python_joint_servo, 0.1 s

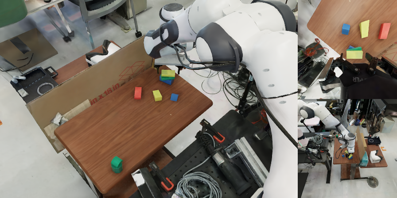R joints -9 49 -9 -92 10 142 20, 654 -200 55, 0 0 -100, 67 74 0, 87. Camera 52 404 972, 47 -38 -79, -63 -77 0
arm.servo_j([-0.154, 0.863, -0.162, -1.613, 0.169, 2.474, 0.344])
arm.gripper.move(0.087)

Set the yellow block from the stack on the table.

arm.servo_j([-0.157, 0.853, -0.160, -1.620, 0.174, 2.468, 0.338])
arm.gripper.move(0.048)
